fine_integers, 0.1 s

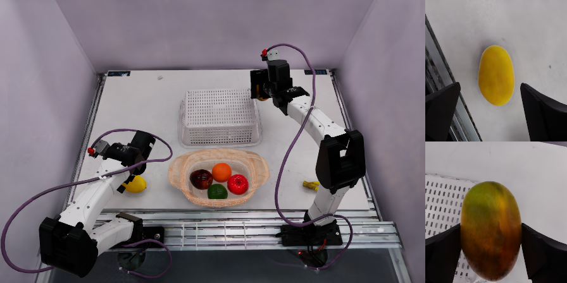R 506 -159 194, 84 17 -52, 19 -98 -2, 68. L 188 342 128, 28 64 -71, 91 -40 -1, 80. Camera -172 19 959, 50 1 -86, -1 -100 -2
50567,-15903,19428,-26364,-2322,-14739,6828,18810,34184,12754,-21592,-14037,-8788,7963

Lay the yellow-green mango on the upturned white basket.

50811,-13184,20777,-26316,-2030,-14751,2821,18807,34187,12752,-21587,-14032,-8792,7994
